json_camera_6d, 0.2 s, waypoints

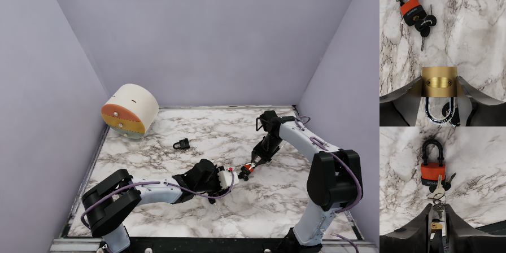R 291 155 828, -2 61 80, 66 61 -44, 18. L 141 244 789, 83 12 54, 20 85 -50, 48. Camera 824, -3 -66 -75
{"right": {"position": [0.291, 0.155, 0.828], "rotation": [0.752, -0.515, 0.411, 0.659, 0.606, -0.445], "gripper": 0.018}, "left": {"position": [0.141, 0.244, 0.789], "rotation": [0.515, -0.520, -0.682, 0.196, 0.845, -0.497], "gripper": 0.048}}

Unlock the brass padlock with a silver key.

{"right": {"position": [0.317, 0.148, 0.810], "rotation": [0.848, -0.444, 0.289, 0.530, 0.713, -0.459], "gripper": 0.000}, "left": {"position": [0.189, 0.208, 0.780], "rotation": [0.447, -0.498, -0.743, 0.237, 0.867, -0.439], "gripper": 0.003}}
